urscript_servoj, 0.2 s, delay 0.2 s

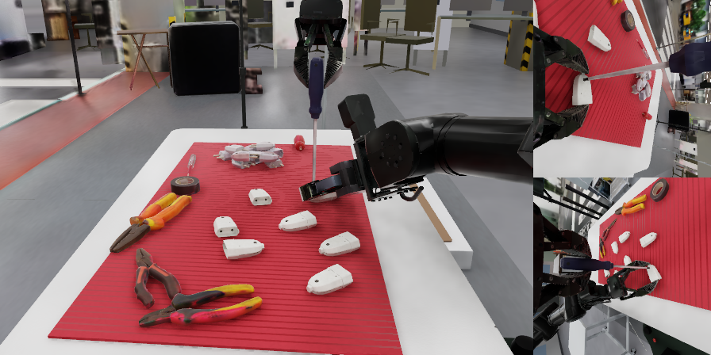R joints -84 -62 86 -112 128 -34 -44, 447 -98 238, 6 68 -73, -100 8 -1, 26. L joints -36 30 -72 -93 39 21 0, 433 -112 16, 41 -74 -54, -88 -48 0, 61. Camera 483 787 395, 6 -93 -36, -100 -6 0
servoj([-1.4657, -1.0891, 1.4940, -1.9552, 2.2368, -0.5865, -0.7766]) # right
rq_move(186) # right
servoj([-0.6252, 0.5172, -1.2546, -1.6262, 0.6775, 0.3645, -0.0011]) # left
rq_move(91) # left

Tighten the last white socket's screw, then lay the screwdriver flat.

servoj([-1.4291, -1.1546, 1.4227, -2.1165, 1.9406, -0.7846, -0.3523]) # right
rq_move(255) # right
rq_move(122) # left
